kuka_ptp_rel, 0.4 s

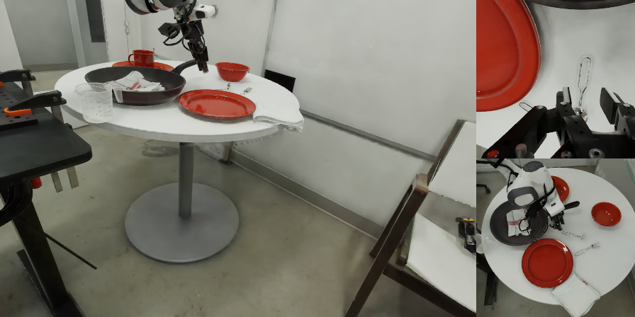R joints 9 46 -11 -103 -7 167 31, 721 -24 87, 31 -14 -94, 36 93 -2, 36. Camera 26 -760 307, 69 51 -51, 65 -75 13

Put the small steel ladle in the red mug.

PTP_REL {A1 -0.07, A2 -0.08, A3 0.07, A4 -0.07, A5 -0.23, A6 0.03, A7 0.07}
GRIP(35.6)
